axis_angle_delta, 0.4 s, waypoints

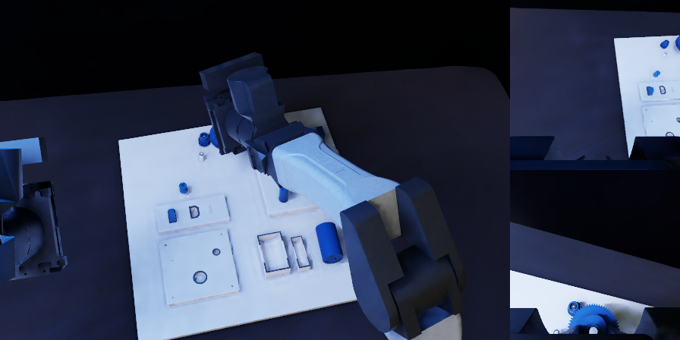R 606 -44 67, 80 27 -53, 32 -95 0, 30. L 346 210 190, 63 1 -78, 2 -100 0, 23. Camera -3 3 823, 57 -9 -82, -15 -99 0

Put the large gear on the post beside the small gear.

right position: -0.9 4.7 3.9; rotation: 0.30 -0.83 0.47 8.7; gripper: 0.0
left position: 0.0 0.0 0.0; rotation: 0.98 -0.20 -0.06 0.1; gripper: 2.3
